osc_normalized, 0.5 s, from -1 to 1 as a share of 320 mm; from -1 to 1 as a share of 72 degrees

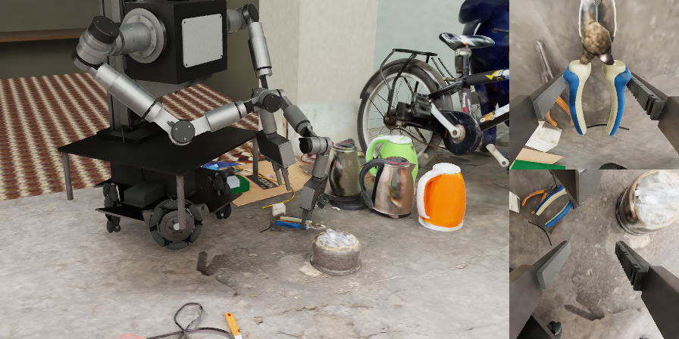R 434 52 235, 15 21 -97, 82 -57 1, 47. L 446 208 36, -20 -1 -98, 8 -100 -1, 61. Base. Camera 1184 -1517 919, -45 82 -34, 88 48 0

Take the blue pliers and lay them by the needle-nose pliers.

[0.000, 0.000, 0.000, 0.000, 0.000, 0.000, -0.02, -0.003, 0.003, -0.058, 0.002, 0.002, -0.002, -0.72, 0.000, 0.000, 0.000]
